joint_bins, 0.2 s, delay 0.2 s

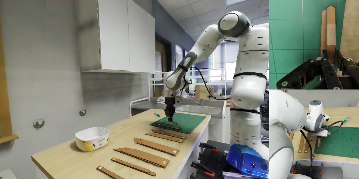R joints 1 -7 -16 -151 -3 143 -9, 410 -105 66, -1 2 -100, 6 100 2, 16. Camera 49 797 362, 60 -80 -7, -80 -60 -4

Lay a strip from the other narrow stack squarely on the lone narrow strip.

128 132 128 128 130 132 127 0
